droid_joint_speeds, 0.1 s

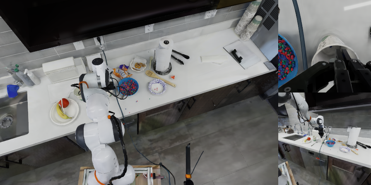R joints 9 16 0 -105 1 122 3, 622 98 146, -1 1 -100, -8 100 1, 5. Camera -52 -147 1360, 47 -1 -88, -1 -100 0

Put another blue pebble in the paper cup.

[0.00, 0.20, 0.00, 0.09, 0.00, 0.10, 0.00, 1.00]
